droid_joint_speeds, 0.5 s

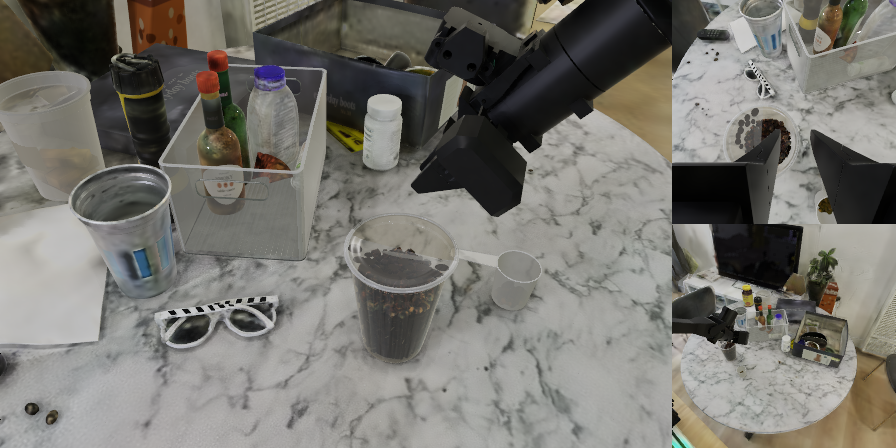R joints 4 94 56 -17 -19 -19, 395 80 176, 52 36 -78, 49 -87 -7, 27. Camera 160 383 437, 58 -49 -65, -64 -77 1

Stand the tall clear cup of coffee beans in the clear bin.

[0.00, -0.01, -0.08, 0.07, 0.00, 0.00, 0.69]
